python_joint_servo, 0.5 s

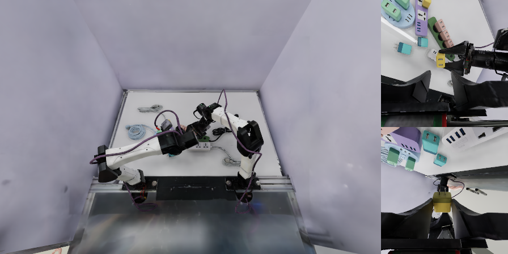R joints 34 110 89 -63 -40 81, 231 18 157, -30 58 -76, -73 -65 -21, 41. L joints -70 81 79 -70 -40 -108, 185 43 223, 69 0 -72, 50 -72 48, 52. Camera -167 11 944, 52 -1 -86, -1 -100 0
right.servo_j([0.599, 1.915, 1.548, -1.095, -0.702, 1.413])
right.gripper.move(0.041)
left.servo_j([-1.224, 1.417, 1.383, -1.217, -0.704, -1.881])
left.gripper.move(0.052)

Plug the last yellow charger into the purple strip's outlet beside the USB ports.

right.servo_j([0.599, 1.907, 1.557, -1.113, -0.714, 1.403])
right.gripper.move(0.000)
left.servo_j([-1.225, 1.417, 1.383, -1.220, -0.726, -1.882])
